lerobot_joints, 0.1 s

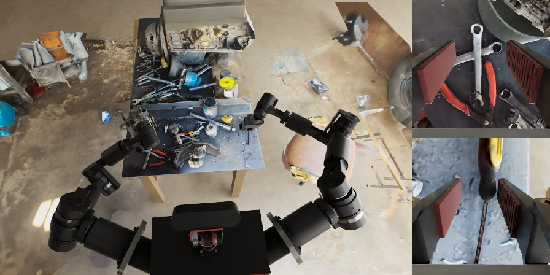R joints -43 50 52 -88 50 82 54, 601 -266 21, 36 -1 -93, 1 -100 1, 39. L joints 37 80 -58 -96 -29 122 -122, 496 303 97, 27 20 -94, 83 -54 12, 53. Camera -162 -6 1271, 50 -1 -87, -7 -100 -2
{"right_j1.pos": -42.6, "right_j2.pos": 49.8, "right_j3.pos": 51.7, "right_j4.pos": -88.4, "right_j5.pos": 49.7, "right_j6.pos": 81.5, "right_j7.pos": 54.1, "right_grip.pos": 45, "left_j1.pos": 37.0, "left_j2.pos": 80.0, "left_j3.pos": -57.8, "left_j4.pos": -95.7, "left_j5.pos": -28.6, "left_j6.pos": 122.2, "left_j7.pos": -121.7, "left_grip.pos": 62}

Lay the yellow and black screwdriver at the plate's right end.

{"right_j1.pos": -40.8, "right_j2.pos": 47.0, "right_j3.pos": 53.0, "right_j4.pos": -91.9, "right_j5.pos": 52.6, "right_j6.pos": 85.1, "right_j7.pos": 54.8, "right_grip.pos": 47, "left_j1.pos": 36.1, "left_j2.pos": 81.2, "left_j3.pos": -54.7, "left_j4.pos": -89.4, "left_j5.pos": -28.4, "left_j6.pos": 120.7, "left_j7.pos": -120.5, "left_grip.pos": 41}
